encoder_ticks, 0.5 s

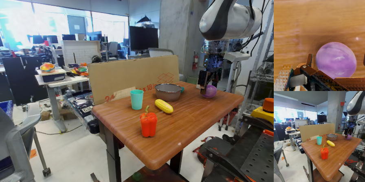R joints -2 25 -14 -126 11 149 -25, 523 -158 25, -3 1 -100, 0 100 1, 88. Camera 243 435 238, 77 -55 -34, -58 -81 0
2029,2338,1884,614,2172,3741,1768,88

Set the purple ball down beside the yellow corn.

2018,2337,1892,609,2176,3765,1761,48
